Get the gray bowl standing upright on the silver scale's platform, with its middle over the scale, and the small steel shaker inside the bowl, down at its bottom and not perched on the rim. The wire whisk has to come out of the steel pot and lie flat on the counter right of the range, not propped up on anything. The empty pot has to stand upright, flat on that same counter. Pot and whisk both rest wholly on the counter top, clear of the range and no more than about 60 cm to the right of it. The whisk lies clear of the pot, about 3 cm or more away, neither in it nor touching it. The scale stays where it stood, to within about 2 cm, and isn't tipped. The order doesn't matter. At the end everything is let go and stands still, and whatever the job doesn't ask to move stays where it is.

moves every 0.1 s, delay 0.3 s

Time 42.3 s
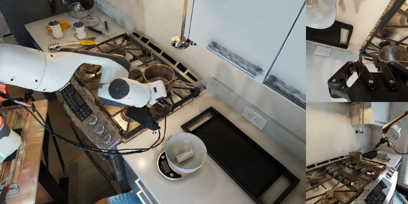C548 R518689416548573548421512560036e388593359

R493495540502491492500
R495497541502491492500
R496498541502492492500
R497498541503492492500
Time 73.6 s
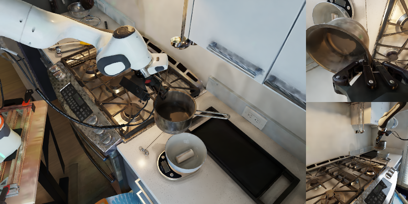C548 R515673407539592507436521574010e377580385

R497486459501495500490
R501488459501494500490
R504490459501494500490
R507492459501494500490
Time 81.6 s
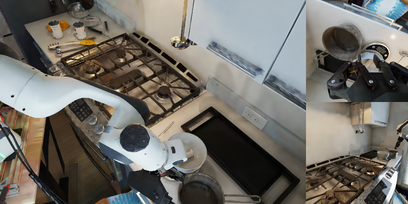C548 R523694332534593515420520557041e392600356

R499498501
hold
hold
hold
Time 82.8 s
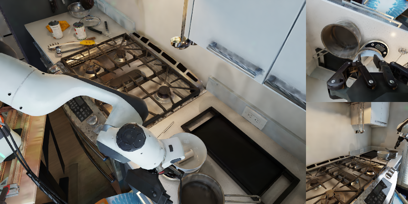C548 R523692334535592517420520557041e390598356

hold
hold
hold
hold
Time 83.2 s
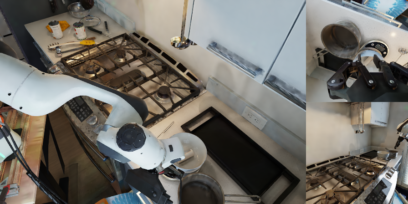C548 R523692334535592517420520557041e390598356

hold
hold
hold
hold
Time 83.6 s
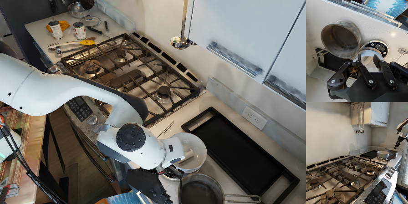C548 R523692334535592517420520557041e390598356

done
